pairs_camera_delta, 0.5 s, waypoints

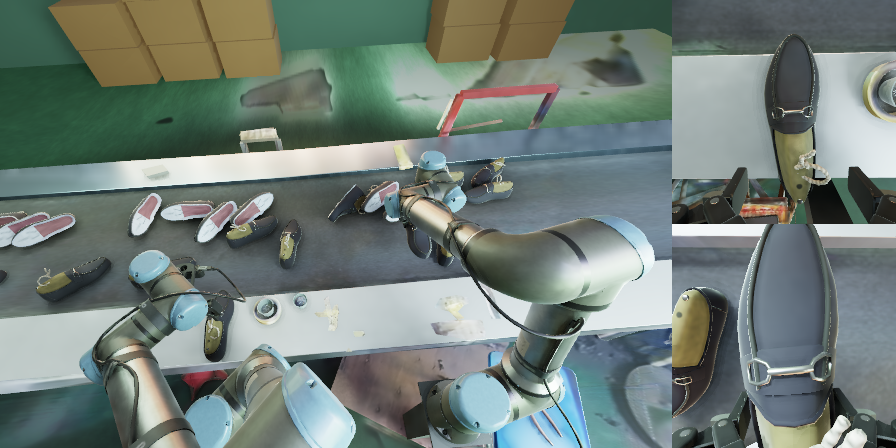R 302 1 1094, 3 64 77, -99 11 -6, 72. L -403 288 859, 3 63 78, 100 -8 2, 87. Camera 978, -3 -63 -78

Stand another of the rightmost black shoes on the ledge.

R: position x=-64 y=+54 z=-37 rotation rx=-1.7 ry=-22.9 rz=-28.3 grip=-40 | L: position x=+0 y=+0 z=+0 rotation rx=+0.0 ry=+0.0 rz=-0.1
